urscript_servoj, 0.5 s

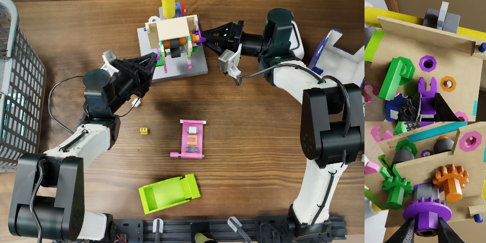R joints 7 124 77 29 -67 -93, 493 -32 181, 26 96 -12, 25 5 97, 23. L joints -7 95 38 44 31 -95, 430 113 189, 78 -60 -17, 25 4 97, 11. Camera 44 41 903, 29 0 -96, -2 -100 0
servoj([0.1296, 2.1617, 1.3482, 0.5066, -1.1640, -1.6314]) # right
rq_move(199) # right
servoj([-0.1174, 1.6608, 0.6630, 0.7765, 0.5359, -1.6550]) # left
rq_move(227) # left

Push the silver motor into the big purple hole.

servoj([0.1465, 2.1682, 1.3454, 0.5296, -1.1474, -1.6134]) # right
rq_move(255) # right
rq_move(255) # left
